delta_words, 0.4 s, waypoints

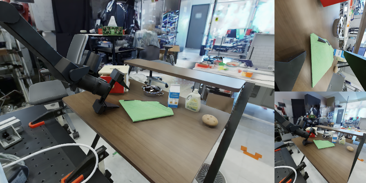R -58 264 519, 72 56 41, 50 -83 26, 85. Camera 311, 1 41 91, 100 -2 0

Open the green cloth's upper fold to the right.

R right 2 down 4 away 4 tipaway 0 open 1
